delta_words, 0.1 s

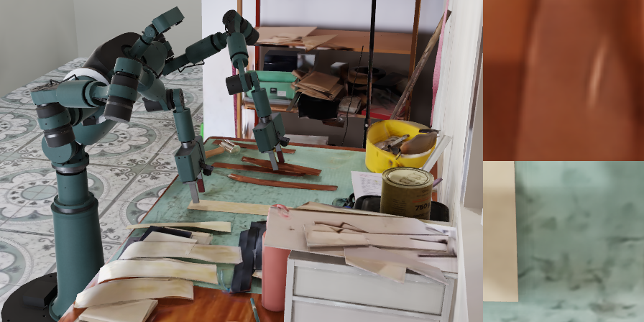R -120 826 1769, 17 99 -3, -16 0 -99, 62. L 117 854 2062, 27 96 -8, -36 3 -93, 50. Camera 891, 0 38 92, 100 0 0

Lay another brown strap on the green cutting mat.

R right 0 close 1 L right 9 up 2 away 56 tipnear 1 close 16
